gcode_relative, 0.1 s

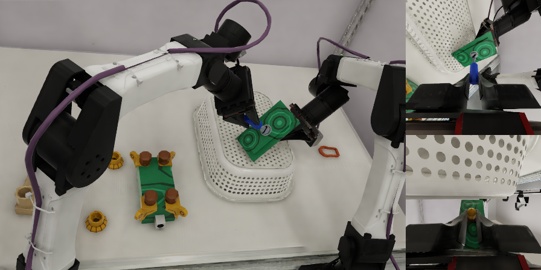R 314 -194 127, -23 69 -69, -95 -32 0, 22. L 282 -99 215, 26 -70 -66, -26 -71 65, 21. Camera -249 190 731, 66 -24 -71, -15 -97 19

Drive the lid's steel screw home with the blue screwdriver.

T1 G91 G1 X0.0 Y0.0 Z0.0 A0.0 B0.0 C0.0 S0.0
T2 G91 G1 X0.0 Y0.0 Z0.0 A0.0 B0.0 C0.0 S0.0
